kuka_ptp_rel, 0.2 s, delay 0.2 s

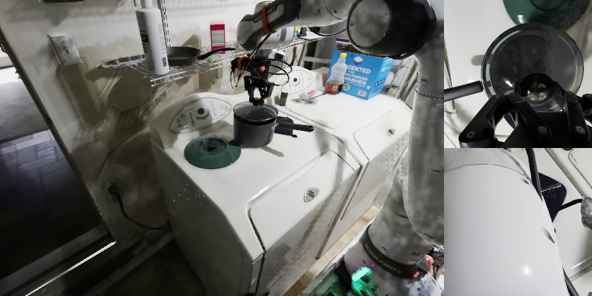R joints 23 16 -37 -102 12 113 68, 612 -103 184, -1 3 -100, 99 10 -1, 55. Camera 2 512 570, 66 -47 -59, -59 -81 -1

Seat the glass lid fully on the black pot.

PTP_REL {A1 0.02, A2 -0.01, A3 0.02, A4 0.01, A5 -0.01, A6 -0.03, A7 0.05}
GRIP(15.3)
